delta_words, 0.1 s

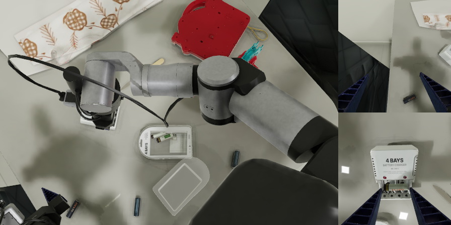R -171 1038 297, -14 99 2, 14 0 99, 56. L -332 891 36, -53 59 61, 76 3 64, 103. Camera 1081, 0 96 28, 100 0 0

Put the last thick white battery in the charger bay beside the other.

R right 3 up 22 tipaway 0 close 1
